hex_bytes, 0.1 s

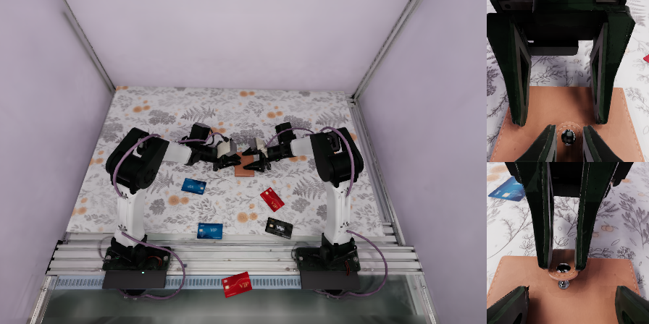R 44 821 471, -92 38 -7, -8 0 100, 58. L 12 808 464, 90 43 4, 5 -2 -100, 19. Camera 850, 4 87 49, 100 -4 0

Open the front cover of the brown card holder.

8008008008008008006057EF8037E37F68207FED21
